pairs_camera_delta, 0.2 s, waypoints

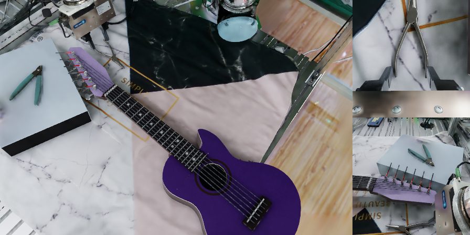R -244 -237 948, 17 64 75, -71 61 -36, 48. Camera 758, 6 -47 -88

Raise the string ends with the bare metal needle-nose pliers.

position x=-2 y=-35 z=-32 rotation rx=+0.0 ry=-0.2 rz=+0.1 grip=-23
